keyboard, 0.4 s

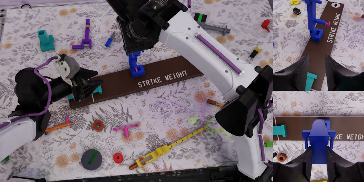R -10 611 424, -17 85 50, 96 2 28, 24. L -127 668 356, 83 11 55, 55 -1 -83, 28. Camera 813, -1 91 42, 100 1 0

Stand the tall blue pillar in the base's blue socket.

R> d1 r1 x24
